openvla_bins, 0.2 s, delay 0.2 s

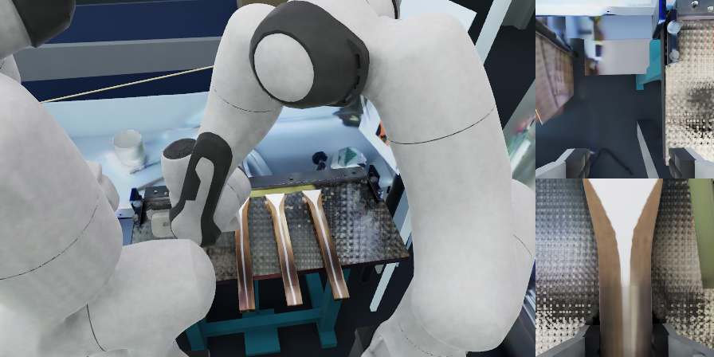R -164 145 901, 1 72 70, 99 -8 7, 32. L -399 92 768, 0 71 70, 99 -9 9, 56. Camera 744, 0 -72 -70

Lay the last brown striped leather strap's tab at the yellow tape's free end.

128 128 128 128 128 128 69 128 128 128 128 128 128 188
